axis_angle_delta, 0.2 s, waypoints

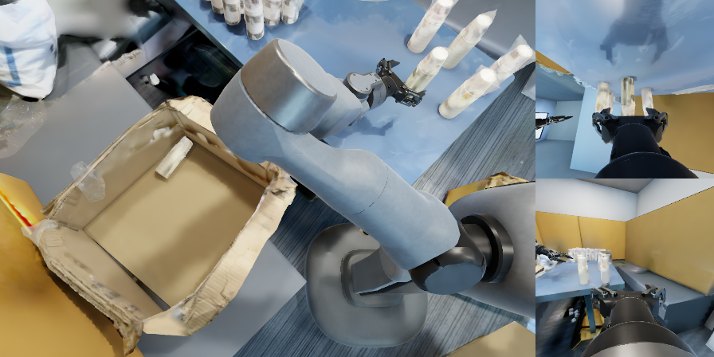R 305 -441 444, 89 39 -25, 41 -91 2, 103. L 456 78 423, 50 -77 -40, 84 55 0, 102. Camera -23 470 1091, 28 0 -96, -1 -100 0

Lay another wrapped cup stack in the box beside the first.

left position: 0.9 -1.2 -1.3; rotation: -0.06 0.00 1.00 0.2; gripper: 10.3
